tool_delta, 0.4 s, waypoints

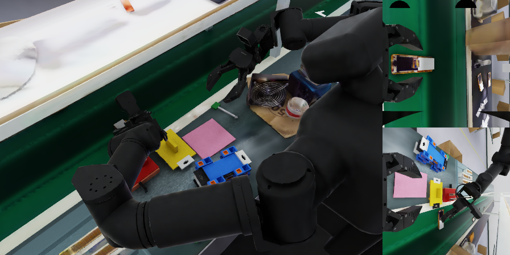R 88 710 739, -61 56 -56, -68 0 74, 75. L -228 820 690, -46 72 52, 75 0 66, 72. Camera 862, 0 77 64, 100 0 0

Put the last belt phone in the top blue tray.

R501500499500500500499 L496502506500500500499
